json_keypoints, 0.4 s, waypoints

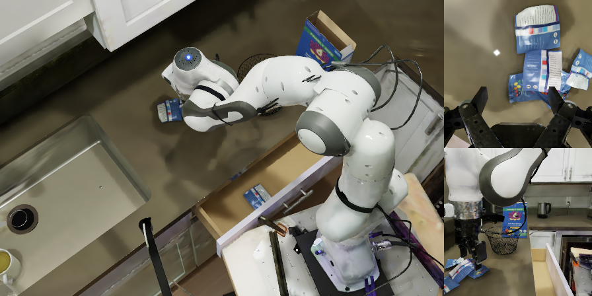R 501 283 71, 11 -3 -99, 95 -28 11, 88. Camera -312 486 1575, 40 -15 -90, -34 -94 0
{"arm": {"points": [488.6, 287.0, 190.0, 449.9, 297.9, 64.8, 552.6, 268.1, 76.7]}}

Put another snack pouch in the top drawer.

{"arm": {"points": [529.1, 286.2, 180.6, 492.1, 295.9, 54.9, 594.8, 268.0, 68.3]}}
